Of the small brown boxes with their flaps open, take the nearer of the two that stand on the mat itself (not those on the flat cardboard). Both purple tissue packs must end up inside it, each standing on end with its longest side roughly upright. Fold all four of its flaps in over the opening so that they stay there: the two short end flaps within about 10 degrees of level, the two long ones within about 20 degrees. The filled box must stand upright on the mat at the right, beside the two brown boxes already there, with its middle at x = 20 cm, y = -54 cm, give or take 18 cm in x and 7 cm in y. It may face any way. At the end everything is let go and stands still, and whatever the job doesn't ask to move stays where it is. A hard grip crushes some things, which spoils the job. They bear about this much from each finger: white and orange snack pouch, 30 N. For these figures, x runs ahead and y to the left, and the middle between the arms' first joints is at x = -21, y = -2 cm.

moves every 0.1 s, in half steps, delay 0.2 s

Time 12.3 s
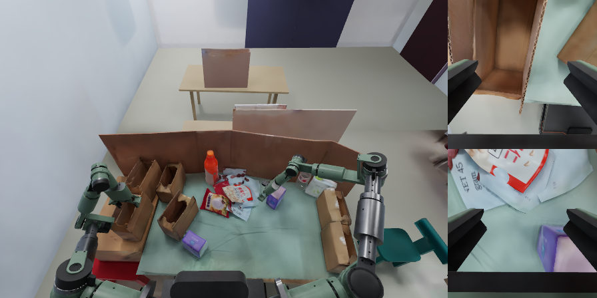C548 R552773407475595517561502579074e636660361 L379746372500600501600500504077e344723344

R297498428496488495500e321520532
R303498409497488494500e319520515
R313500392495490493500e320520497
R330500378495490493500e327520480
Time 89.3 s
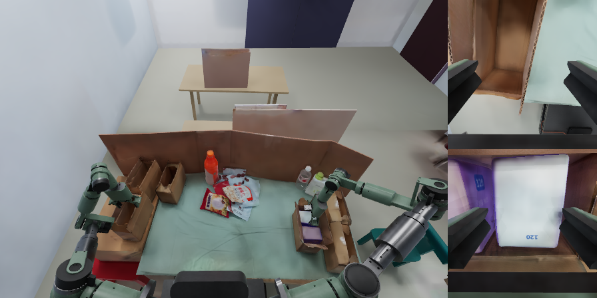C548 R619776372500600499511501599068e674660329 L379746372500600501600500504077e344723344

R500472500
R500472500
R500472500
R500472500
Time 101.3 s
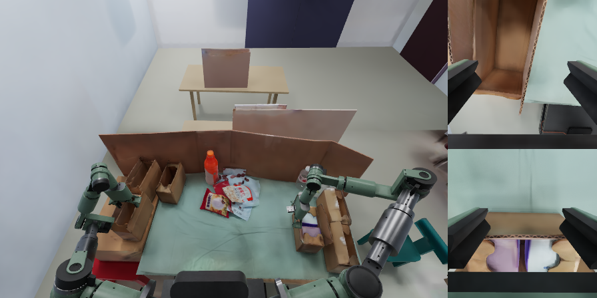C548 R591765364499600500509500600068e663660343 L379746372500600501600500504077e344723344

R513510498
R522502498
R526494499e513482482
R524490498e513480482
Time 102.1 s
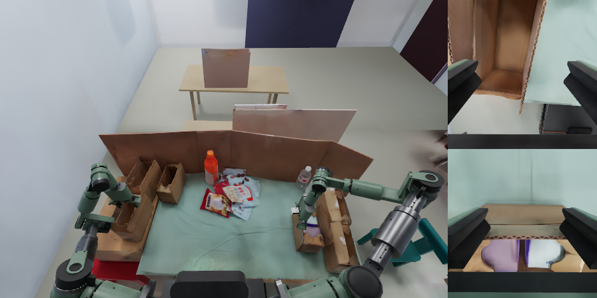C548 R598767364499600500509500600068e668658337 L379746372500600501600500504077e344723344

R523500499
R520508497
R521514496
R523516497
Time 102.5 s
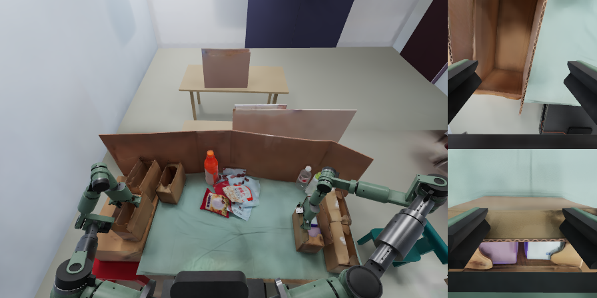C548 R603767363499600500509500600068e671657334 L379746372500600501600500504077e344723344

R522514498
R520516497
R519520499
R517520498e501494498
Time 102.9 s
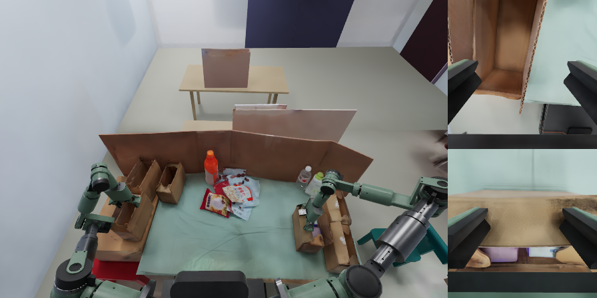C548 R608771363499600500509501600068e673658331 L379746372500600501600500504077e344723344

R513518498e497494501
R507518499
R507500499
R510480499
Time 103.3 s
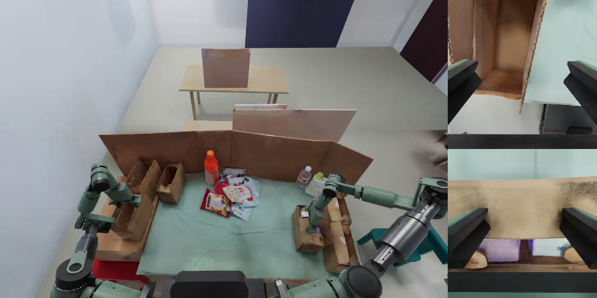C548 R611775362499600500509501600068e674657329 L379746372500600501600500504077e344723344

R512474500
R512474500
R516480500
R522486498
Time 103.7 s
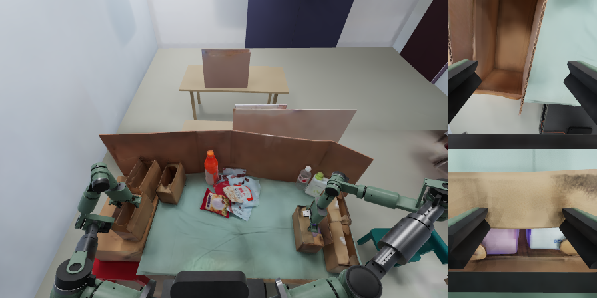C548 R613772362500600499509501600068e675656327 L379746372500600501600500504077e344723344

R524486498
R524486498
R524486498
R524488498
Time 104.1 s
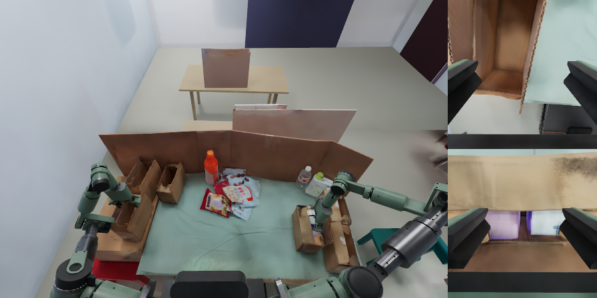C548 R618768361499600499509501600068e678655321 L379746372500600501600500504077e344723344

R519490499
R519490499
R522488498
R524488498
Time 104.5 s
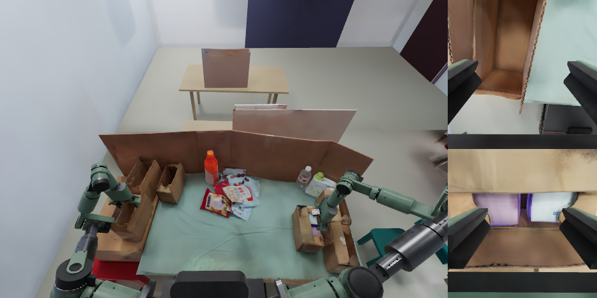C548 R623766361500600499509501600068e681654317 L379746372500600501600500504077e344723344

R524486498
R524486498
R526488499
R519490499
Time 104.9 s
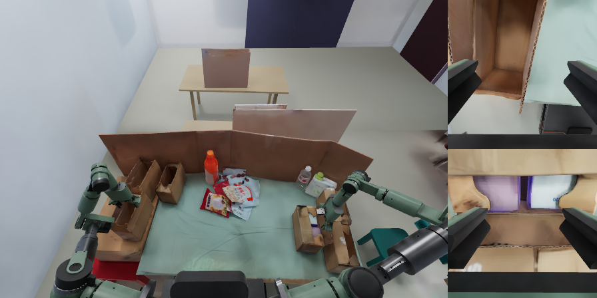C548 R628763360500600499509501600068e683654312 L379746372500600501600500504077e344723344

R519496499
R524500498
R527500497
R529500498
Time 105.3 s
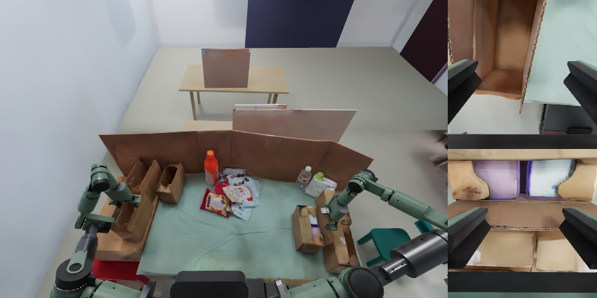C548 R632761361499600500508500600068e684653308 L379746372500600501600500504077e344723344

R529500498
R527502497
R527502497
R520500497
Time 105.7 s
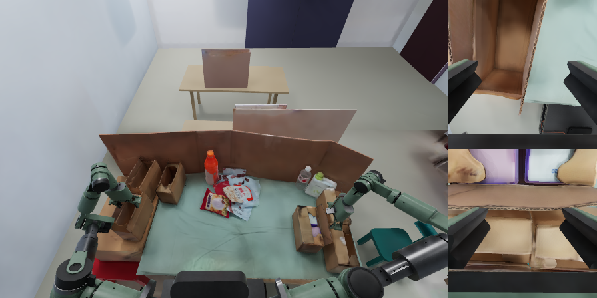C548 R638761360500600500508500600068e686653303 L379746372500600501600500504077e344723344

R505510498
R493522501
R491526500
R493522501
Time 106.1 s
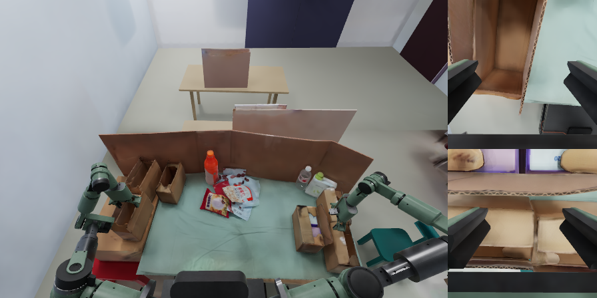C548 R641763360499600500509500600068e686653302 L379746372500600501600500504077e344723344

R486512501
R476506502
R473506503
R473506503
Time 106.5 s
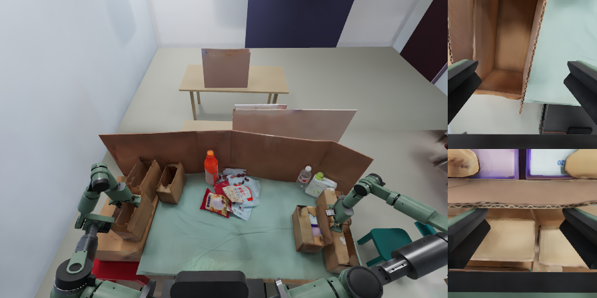C548 R637767360499600500509500600068e685653306 L379746372500600501600500504077e344723344

R471506502
R481504501
R483508502
R480514503
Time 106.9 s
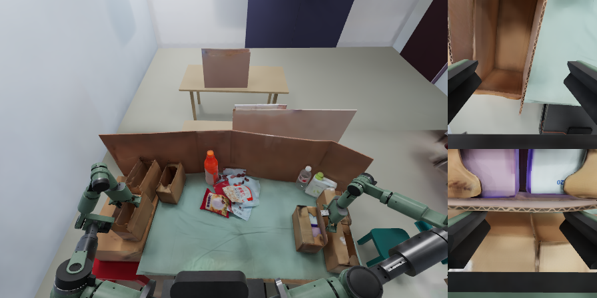C548 R632768361499600499509501600068e683654310 L379746372500600501600500504077e344723344

R478514502
R481512501e488492525
R487508502e489492519
R490510501
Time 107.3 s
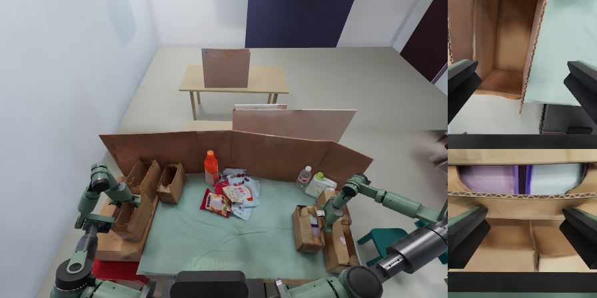C548 R628771360500600499509501600068e682654314 L379746372500600501600500504077e344723344

R487512502
R488512500
R490512501
R493512501
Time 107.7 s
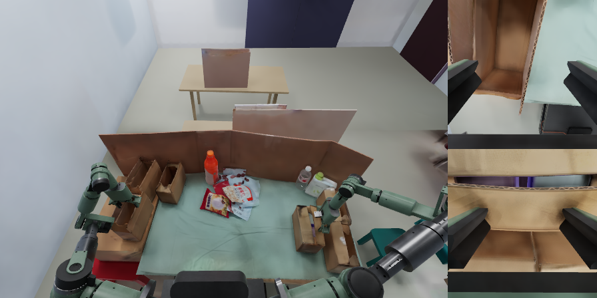C548 R626772361499600500509501600068e680653317 L379746372500600501600500504077e344723344

R496506500
R496506500
R496508500
R496506500
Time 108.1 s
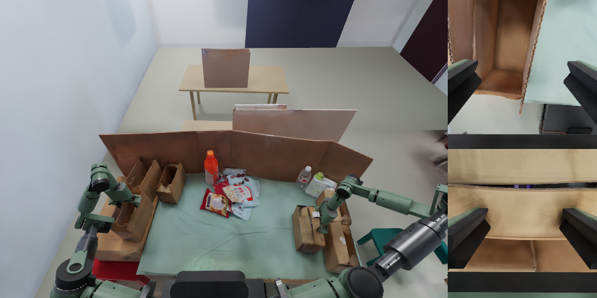C548 R624774362499600500509500600068e679654319 L379746372500600501600500504077e344723344

R497492501
R500478500
R500472500
R499484502
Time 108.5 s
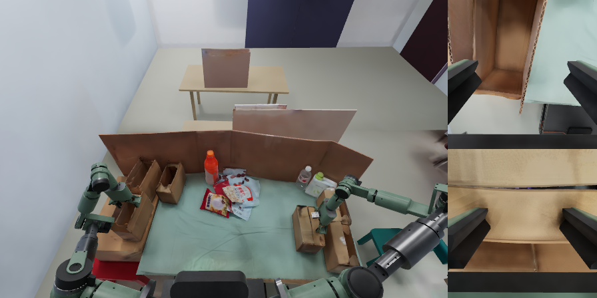C548 R624774361500600499509501600068e679654320 L379746372500600501600500504077e344723344

hold
hold
hold
hold
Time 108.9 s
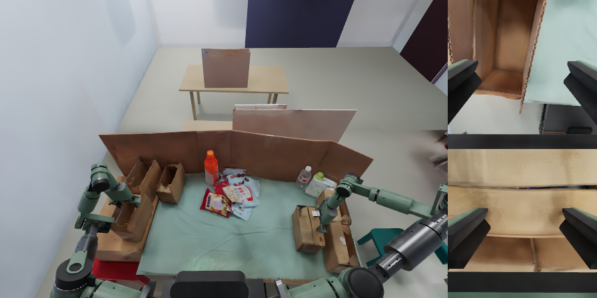C548 R624771361499600499509501600068e680653318 L379746372500600501600500504077e344723344

R499488502e501500498
R498458503e508502486
R500424504e512502475
R503408502e515502469
R510416494e512502470
R507442499e508500482
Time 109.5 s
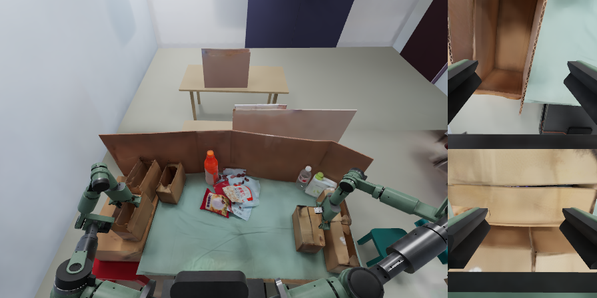C548 R624757362499600500509500600068e681654315 L379746372500600501600500504077e344723344

R503476499e503500495
R501496498
hold
hold
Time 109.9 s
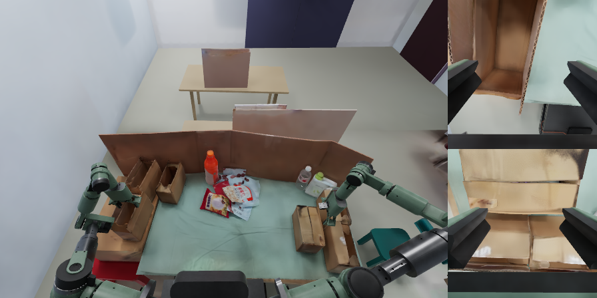C548 R625750361500600500509500600068e683654311 L379746372500600501600500504077e344723344

hold
hold
hold
hold
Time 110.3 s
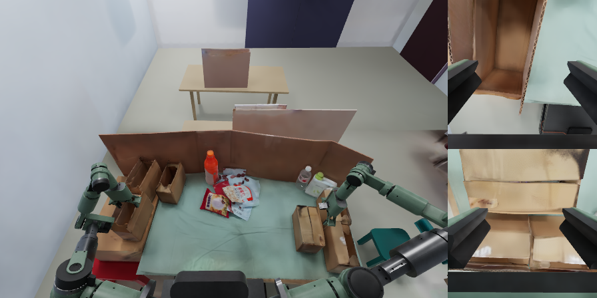C548 R625750361500600500509500600068e683654311 L379746372500600501600500504077e344723344

hold
hold
hold
hold
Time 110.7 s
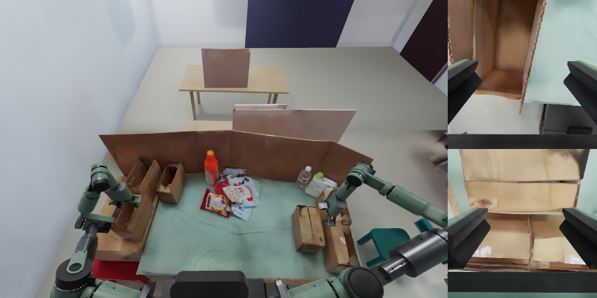C548 R625750361500600500509500600068e683654311 L379746372500600501600500504077e344723344

hold
hold
hold
